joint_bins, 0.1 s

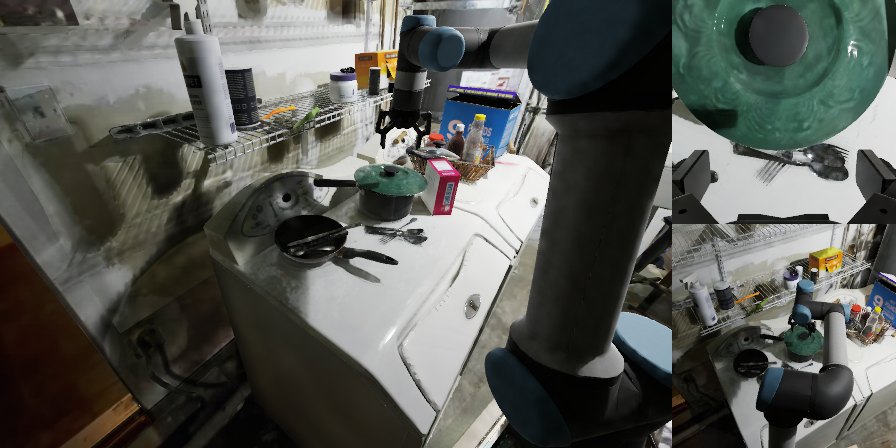R joints -207 -73 80 -97 -90 15, 613 -155 245, 1 0 -100, -67 -75 -1, 85. Camera 84 481 537, 65 -50 -57, -61 -79 1

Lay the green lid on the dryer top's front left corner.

128 135 123 126 128 128 255
